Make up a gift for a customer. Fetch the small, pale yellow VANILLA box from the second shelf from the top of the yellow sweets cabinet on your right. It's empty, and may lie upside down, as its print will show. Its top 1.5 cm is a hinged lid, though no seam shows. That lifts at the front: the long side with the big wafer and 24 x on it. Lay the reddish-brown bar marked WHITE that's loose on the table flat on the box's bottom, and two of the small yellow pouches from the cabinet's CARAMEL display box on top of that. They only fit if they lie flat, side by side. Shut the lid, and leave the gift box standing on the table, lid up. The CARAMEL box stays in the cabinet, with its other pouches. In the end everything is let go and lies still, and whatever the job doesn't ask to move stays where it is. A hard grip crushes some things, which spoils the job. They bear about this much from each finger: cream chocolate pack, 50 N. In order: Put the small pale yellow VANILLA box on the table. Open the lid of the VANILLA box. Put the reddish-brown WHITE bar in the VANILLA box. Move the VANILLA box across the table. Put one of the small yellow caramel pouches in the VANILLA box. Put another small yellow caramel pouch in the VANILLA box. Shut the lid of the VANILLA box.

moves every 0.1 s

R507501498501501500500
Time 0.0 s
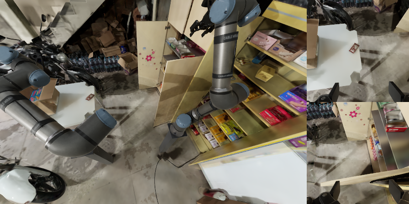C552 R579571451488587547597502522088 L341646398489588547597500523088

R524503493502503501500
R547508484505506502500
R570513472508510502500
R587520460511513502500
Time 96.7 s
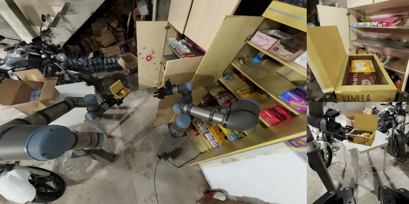C552 R520683410414551506509503599038 L442699415549522584587500450079

R509502492
R505501496
R503501498
R502501499
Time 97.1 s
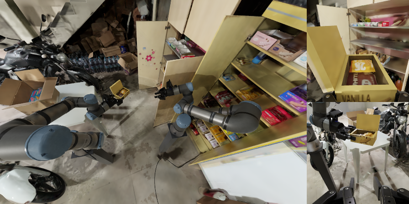C552 R522683408414550505508503600038 L442699415549522584587500450079

hold
R503501502500502500500
R509500509500505500500
R520499520499511500500
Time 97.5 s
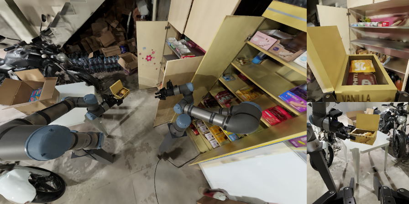C552 R523683409414550506509503600038 L442699415549522584587500450079

R534498532499517500500
R549497542498524499500
R566496550497530499500
R581495553497536499500
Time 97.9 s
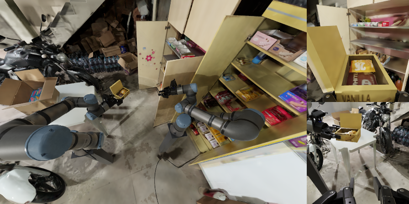C552 R533683418417551521527505596038 L442699415549522584587500450079

R596493552496540499500
R608493547496544499500
R618493538496547499500
R623493527496548500500
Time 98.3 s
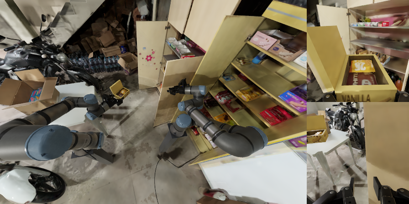C552 R558682430429553546558507581038 L442699415549522584587500450079

R625493515496549500500
R623493503496548501500
R617494492496546501500
R608494483496543501500
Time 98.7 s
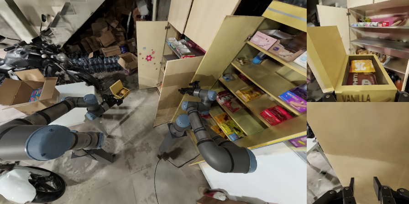C552 R587681432452555568585510552038 L442699415549522584587500450079

R595495477497539502500
R581495474497534502500
R564495475498528501500
R546496480499520501500
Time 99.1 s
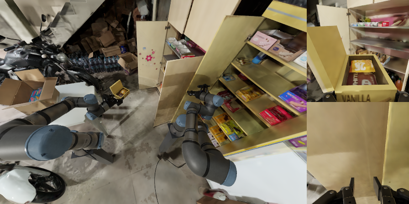C552 R608680426473556578596512525038 L442699415549522584587500450079

R529497487499513500500
R517497492500507500500
R509498497500504500500
R504498499
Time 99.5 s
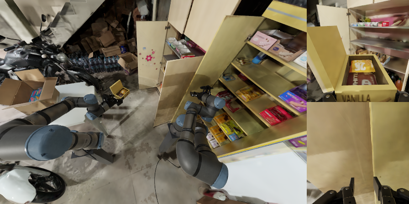C552 R613680423479557580598513517038 L442699415549522584587500450079

R502498500
R501498500
hold
hold
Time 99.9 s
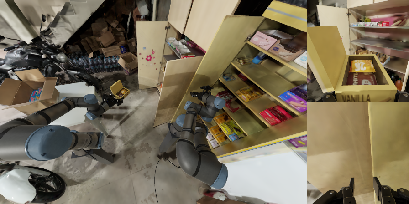C552 R614680423480557580598512516038 L442699415549522584587500450079

R507497502500503500500
R526493506498510499500
R555486509497521498500
R590477510495534496500
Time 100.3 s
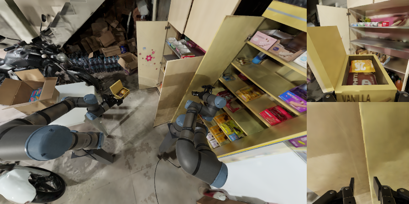C552 R619678424487558581599512508038 L442699415549522584587500450079

R625467506494546495500
R606472503496539495500
R628465494496547495500
R644459481497554494500
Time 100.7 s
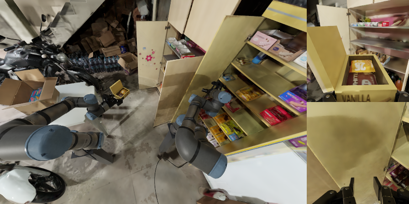C552 R647671425518561577596507472038 L442699415549522584587500450079

R618466481498544495500
R634460467499551494500
R598470472500537495500
R611464458501543494500
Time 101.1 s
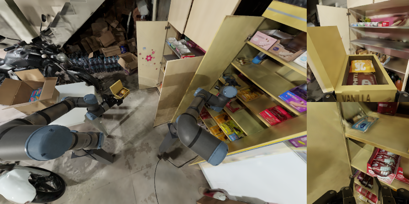C552 R677662419548560563578503437038 L442699415549522584587500450079

R616460446502547493500
R593468454501538494500
R592467447502539494500
R580470449502535494500
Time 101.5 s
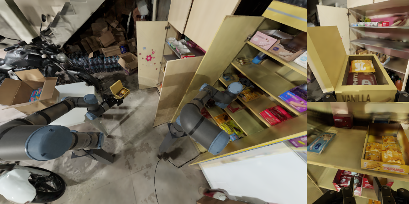C552 R701653408570557543552500415038 L442699415549522584587500450079

R565476455502529495500
R545483467501521496500
R527490479501513497500
R514495489500507498500
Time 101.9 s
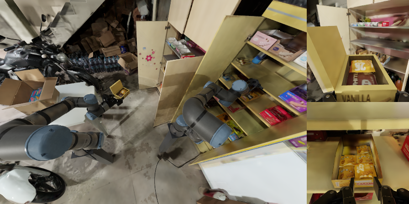C552 R713648399579553529535500406038 L442699415549522584587500450079

R507498495500503499500
R503500498
R502501499
hold
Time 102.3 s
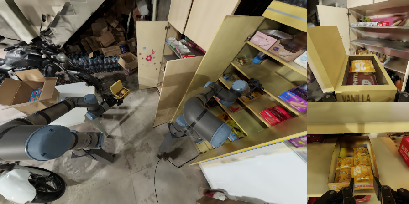C552 R715648398580553528533500405038 L442699415549522584587500450079

hold
hold
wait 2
R499500500500500500507
R499500500500500500507
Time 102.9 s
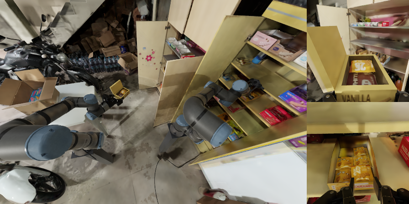C552 R715648398580553528533500406038 L442699415549522584587500450079

R499500500500500500507
R499500500500500500507
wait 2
R513508505
R537524513
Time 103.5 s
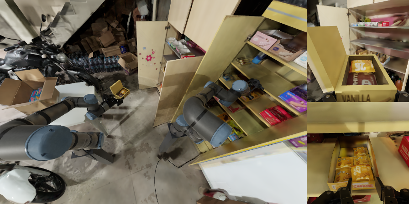C552 R715649398580553528533500406045 L442699415549522584587500450079

R550533517
R545528514
R533521510
R519512505
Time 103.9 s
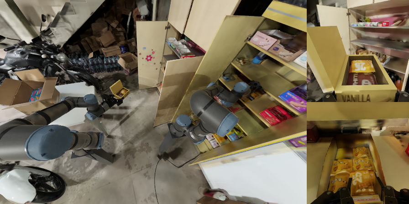C552 R725655402580553528533500406045 L442699415549522584587500450079

R510505502
R505502501
R503500500
R502499500
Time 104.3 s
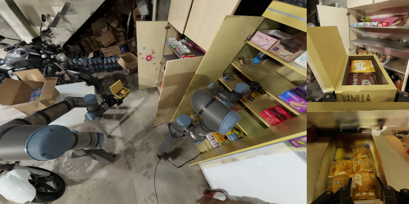C552 R727657402580553528533500406045 L442699415549522584587500450079

hold
hold
hold
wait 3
R499500500500500500472
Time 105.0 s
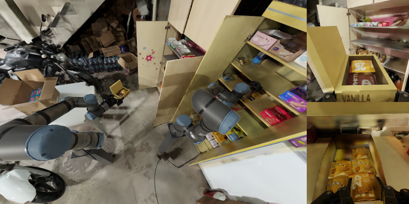C552 R727656402580553528533500406045 L442699415549522584587500450079

R500500500500500500472
R500501500500500500472
R500501500
R500501500500500500485
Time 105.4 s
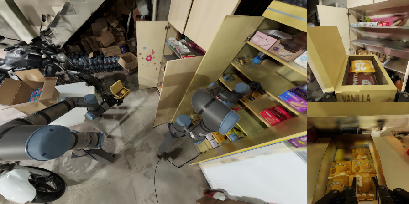C552 R727656402580553528533500406031 L442699415549522584587500450079

R500501500500500500487
R500501500500500500487
R500501500500500500487
R498490500
R495471499
R493461498
R494463498
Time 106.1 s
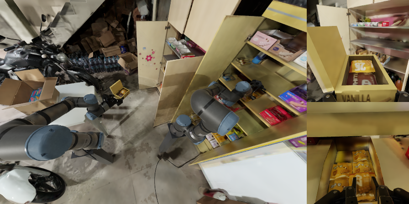C552 R726652402580553528533500406030 L442699415549522584587500450079

R496472498
R497483499
R499490500
R499494500
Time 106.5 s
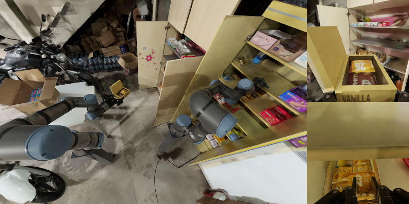C552 R726647402580553528533500406030 L442699415549522584587500450079

R500496500
R500497500
hold
hold
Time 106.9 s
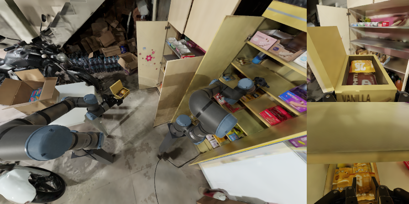C552 R725646402580553528533500406030 L442699415549522584587500450079

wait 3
R497501502500499501490
R488500508501495501490
R474498518502489502490
R456497529503481503490
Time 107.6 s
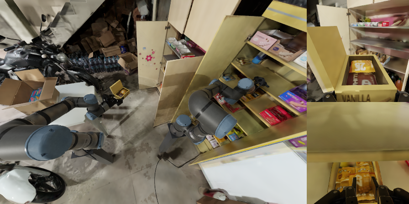C552 R723646404579553531536501407030 L442699415549522584587500450079

R437496539503473503490
R417494547505466503490
R397492551506459503490
R380489550507454502490
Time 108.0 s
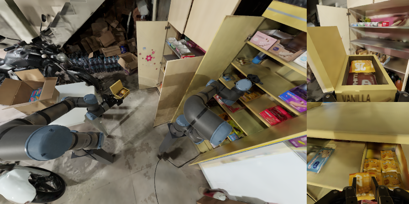C552 R705644414567553553559506419030 L442699415549522584587500450079

R402492538506463501490
R392490533507461501490
R382489528508459500490
R366487523510454499490
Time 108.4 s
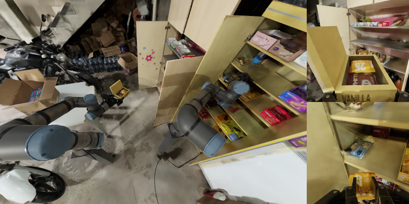C552 R679641423544550575582510444030 L442699415549522584587500450079

R391490516508463499490
R386489509509462499490
R385489501510462498490
R380489494511460498490
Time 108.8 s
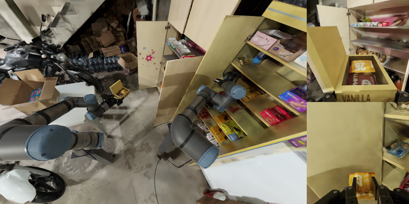C552 R650638427518543589596513475030 L442699415549522584587500450079

R381489488511461498490
R392491484511464498490
R410493483509470498490
R433495485507478498490
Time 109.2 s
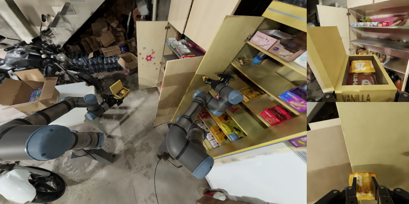C552 R624635424491534593599512506030 L442699415549522584587500450079

R457497489505486499490
R475499493503492499490
R487500496501496500490
R494501498
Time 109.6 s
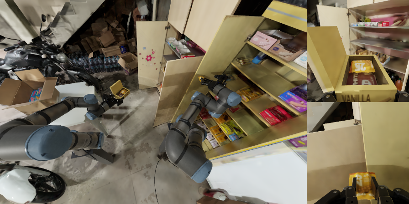C552 R616634422483531593598511515030 L442699415549522584587500450079

R497502499
R499502500
hold
R498502502500498500490
R491503505500495499490
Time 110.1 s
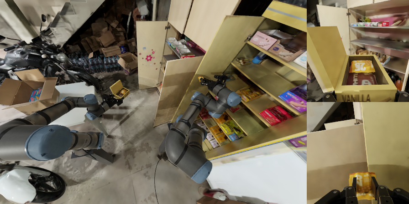C552 R616635421481532593598511516030 L442699415549522584587500450079

R481506511501491499490
R468510516501485498490
R454514521502479498490
R440519523502473497490
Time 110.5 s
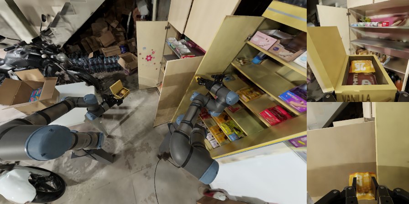C552 R609637425471531591596509527030 L442699415549522584587500450079

R426523522503468497490
R413526519504463497490
R401528512505459497490
R393530503505456497490
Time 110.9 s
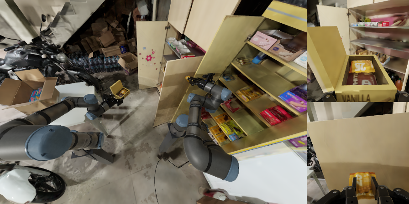C552 R589643430447530579584506554030 L442699415549522584587500450079

R388531491506454497490
R386532479506453498490
R388533467506453498490
R393532456506454499490
